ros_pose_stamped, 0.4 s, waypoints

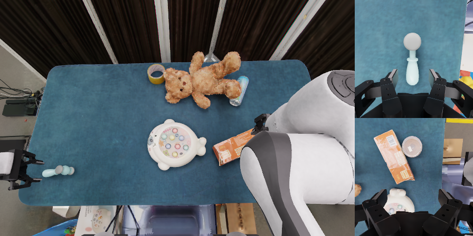R 326 -257 316, -2 0 -100, -100 0 2, 85. L 289 511 96, 2 -25 -97, -99 -11 0, 52. Camera 207 -33 854, 37 1 -93, 0 -100 -1
right_pose: {position: {x: 0.3258, y: -0.2565, z: 0.3164}, orientation: {x: 0.707, y: -0.707, z: -0.006, w: 0.005}}
right_gripper: {position: 0.0849}
left_pose: {position: {x: 0.2887, y: 0.5110, z: 0.0957}, orientation: {x: 0.741, y: -0.660, z: 0.092, w: 0.085}}
left_gripper: {position: 0.0523}

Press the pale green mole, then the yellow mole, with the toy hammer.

left_pose: {position: {x: 0.2906, y: 0.5091, z: 0.0835}, orientation: {x: 0.740, y: -0.660, z: 0.093, w: 0.085}}
left_gripper: {position: 0.0520}
